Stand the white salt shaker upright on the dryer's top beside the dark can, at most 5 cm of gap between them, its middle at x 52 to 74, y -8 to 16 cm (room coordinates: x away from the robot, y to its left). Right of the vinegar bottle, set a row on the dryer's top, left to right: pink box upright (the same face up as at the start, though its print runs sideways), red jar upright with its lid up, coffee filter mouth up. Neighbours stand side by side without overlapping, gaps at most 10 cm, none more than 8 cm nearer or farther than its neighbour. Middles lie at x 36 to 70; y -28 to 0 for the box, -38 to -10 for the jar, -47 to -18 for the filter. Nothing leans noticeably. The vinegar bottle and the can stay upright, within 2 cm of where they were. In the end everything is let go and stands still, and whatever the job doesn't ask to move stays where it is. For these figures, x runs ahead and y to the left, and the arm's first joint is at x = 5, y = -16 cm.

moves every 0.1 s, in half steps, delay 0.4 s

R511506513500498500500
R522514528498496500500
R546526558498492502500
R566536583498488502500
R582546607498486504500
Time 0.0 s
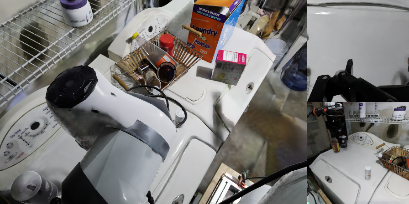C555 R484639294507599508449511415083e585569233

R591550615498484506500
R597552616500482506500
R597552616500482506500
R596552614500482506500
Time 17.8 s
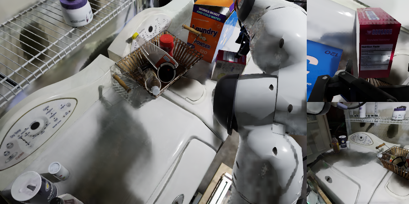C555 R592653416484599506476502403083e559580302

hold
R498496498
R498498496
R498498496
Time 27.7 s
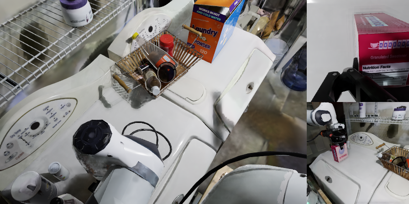C555 R473673292497600507443504418066e576566237

R501506492
R502504494
R502504496
R502504496
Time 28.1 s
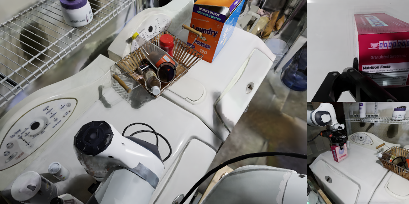C555 R473673291495600506443502418066e577566237

R502504496
R502504496
R502504496
R502504498
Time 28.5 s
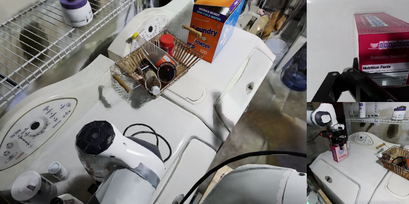C555 R472674291494600505442501418066e577566238

R502504498
R502504498
R502504498
R502504498
R502502498500500500517
R500500500500500500517
R500500500500500500517
R498496504502500500512
R491488509
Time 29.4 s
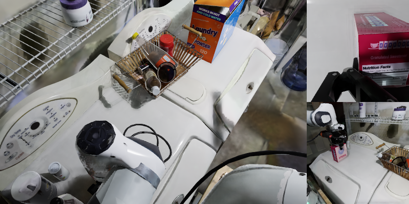C555 R472674290494600505442501418066e577566238

R489484513
R491462513
R491440511
R497398512
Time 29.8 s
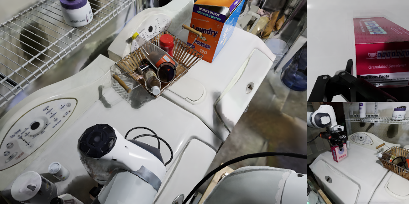C555 R474676289495600504442500419083e577566238

R505364510
R522366550504508500500
R535382591506518500500
R550422634508526501500
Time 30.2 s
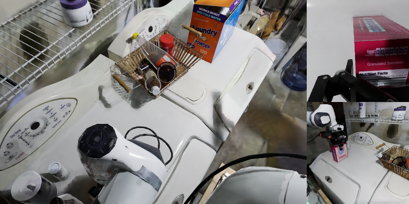C555 R473673289494600505442500419083e579566237

R560452663508530497500
R561470673508532495500
R557476679508532495500
R550478680510532497500
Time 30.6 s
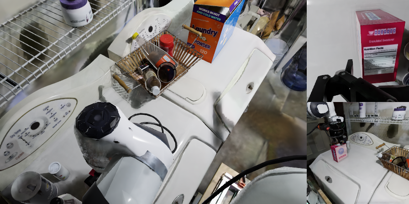C555 R474658294491599506438499422083e583568234

R546480684510532497500
R546482686510534497500
R546482688510534497500
R548482690510534497500
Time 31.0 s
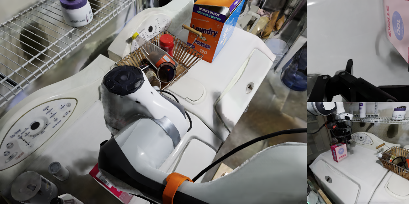C555 R484655318491599510424500435083e580567235

R550482690510534495500
R550482690510534495500
R552482690510534495500
R552482692510534495500
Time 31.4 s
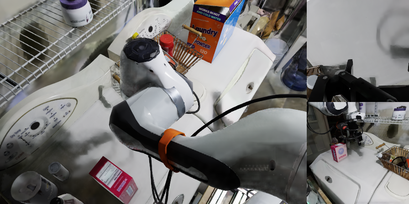C555 R490654338491599515415500447083e574565240

R553482695510534495500
R555484695510534495500
R555484695510534495500
R557486695510534495500
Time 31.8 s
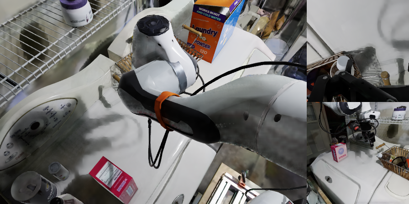C555 R497653361493598520407501462083e566563251

R559486697508534495500
R559486697508534495500
R561486697508534497500
R559486695508534497500
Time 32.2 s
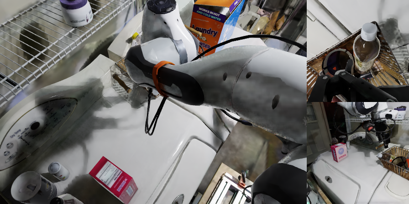C555 R503652384495597524402501479083e559564264

R559486693508534497500
R553488675504532498500
R550490658502530498500
R539490623500522498500
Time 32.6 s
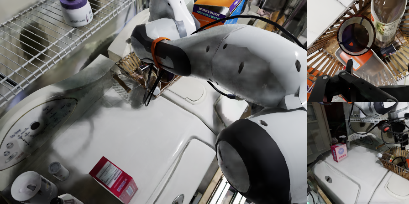C555 R511651409499596529400500496083e553569279

R531490595500516496500
R523490562498510496500
R519488538498506496500
R520488524
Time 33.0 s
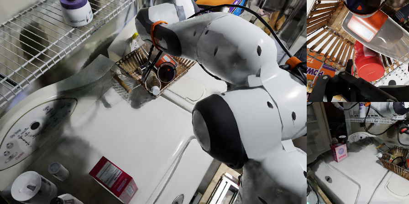C555 R517651430503594533401499512083e548576293

R523488518
R523488514
R523490514
R521490514
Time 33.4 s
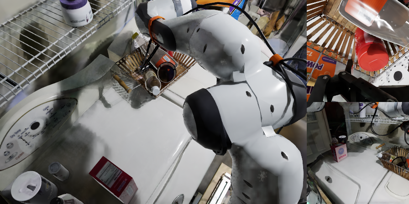C555 R518651438505594534401499516083e545581300

R513492511
R505494508
R500498504
hold
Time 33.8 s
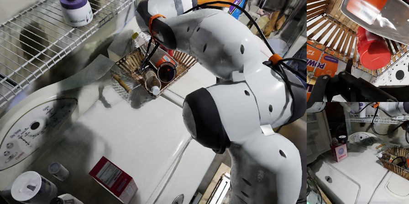C555 R519650439506594533402500517083e545582301

hold
hold
hold
hold
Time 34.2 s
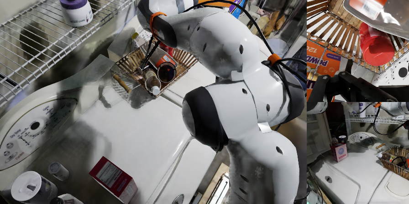C555 R520650441507594533402501518083e545583302

hold
hold
hold
hold
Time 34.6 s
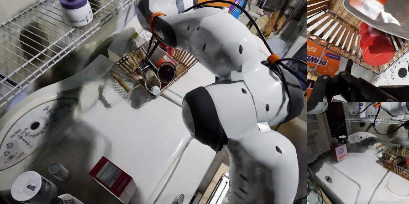C555 R520650441507594533402501517083e545583302

R494506498500500498500
R490512499500500494500
R490528505503500492500
R491542511503500492500
R496558520502502494500
R502568528
R504566532504504498500
R507560535506504498500
R508542531506504498500
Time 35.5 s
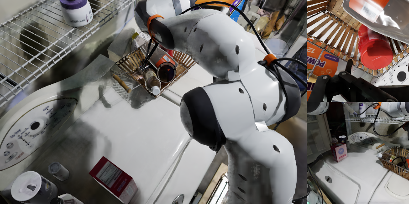C555 R519653440508594532401503516083e544584303

R508526527506504500500
R504510522506504500500
R502502520506504500500
R503498518506504500500
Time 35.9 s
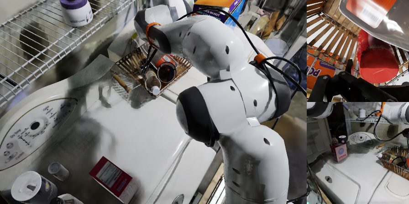C555 R519663443509595531401505515083e543587306

R501500518506504500500
R503500516506504500460
R503500516506504500460
R503502514506504500460
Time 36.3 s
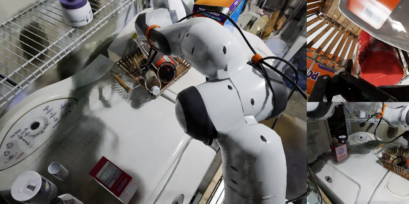C555 R520665444510595531401505515083e543588307

R503502510504502500460
R504502506502502498460
R502502504502500498460
R502502504500500498460
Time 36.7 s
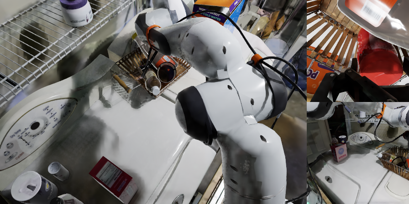C555 R519665445509594532401504516067e543588307

R502502502
hold
hold
hold
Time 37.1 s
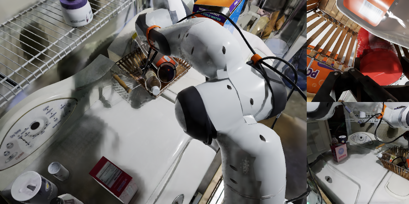C555 R520665445510594533402504517063e543589308

R504484502
R504464502
R506436504
R506410502
R506378498
R501358492
R497356488
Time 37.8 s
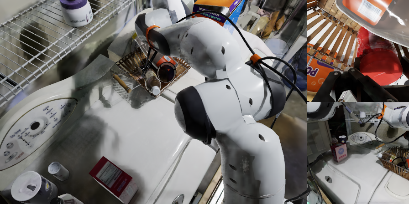C555 R519664446510594534402504517063e543589308

R497364484496496502490
R497396482496496504490
R497424484496494504490
R495454484494494504490
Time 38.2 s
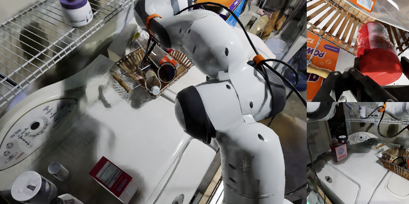C555 R521647449512593535402505519063e543589308

R493472483494494504490
R491482485494494504490
R491486485494494504490
R493486485494494504490
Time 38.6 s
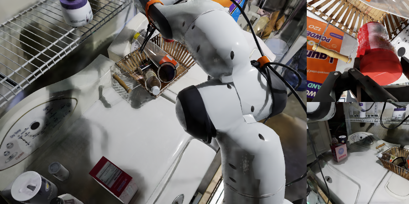C555 R521635448512593536402505519063e543589308

R493486483494494504490
R493484485496496506490
R493490487498496506490
R493494491
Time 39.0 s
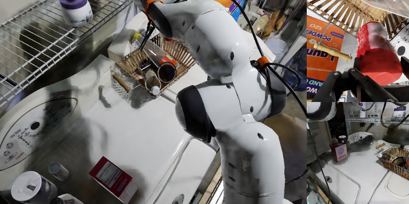C555 R521635448513593535402506519063e543590309

R495498492
R497498492
R499498492
R501500492
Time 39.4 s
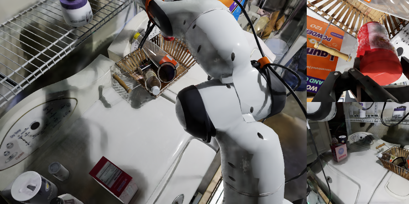C555 R521633447511593534402505517063e543590309

R502502494
R502504494
R502506496
R502504496
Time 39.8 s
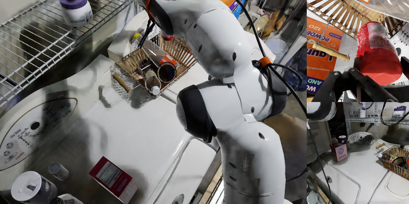C555 R520632447510594534401504517063e544590309

hold
hold
hold
R498498504
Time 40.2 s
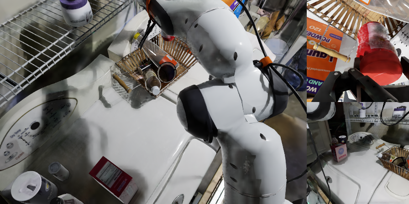C555 R520633446510594533401504517063e544589308

R498498506
R498500506
R498500506
R500500506
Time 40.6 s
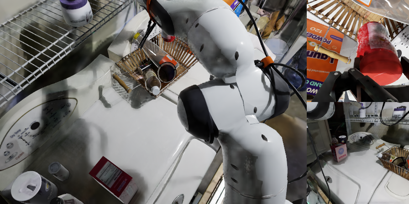C555 R520633446510594533402504517063e544588308

R500502504
hold
hold
R497502484500498498490
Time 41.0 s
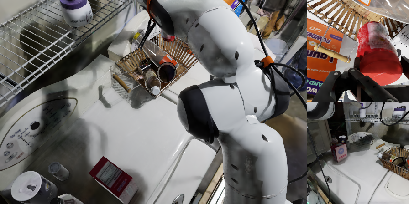C555 R520632446509594533401504517063e544588308

R493500465500496498490
R486500427500490498490
R482496390500486498490
R481494354498482498490
R481494330498480498490
R484496316498478498490
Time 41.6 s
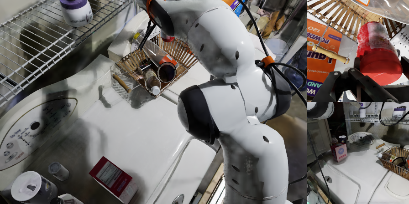C555 R519633445509594534401503516063e544587306

R486500310500476498490
R488502313500476498490
R490502315500476498490
R490502321502476498490
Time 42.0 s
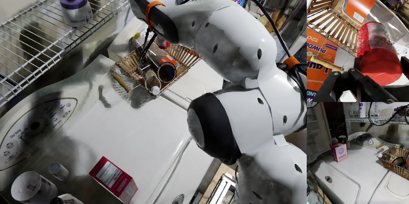C555 R514632430506594535400503508063e547576292

R489500327502478498490
R491498331504478498490
R491496335504478498490
R490494339506478498490
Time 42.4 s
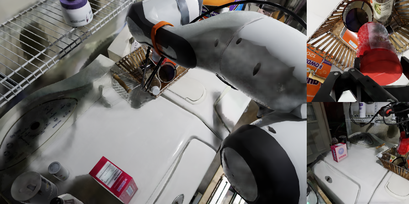C555 R510633405502594534400503497063e555566272

R488494341506478500490
R488496343506478500490
R488498345506478500490
R485510348504478500490
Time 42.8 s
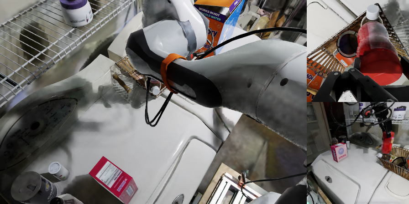C555 R505633381498594534401503485063e565564254

R483520350504478500490
R481540358502480502490
R476552362502480502490
R472568373502480504490
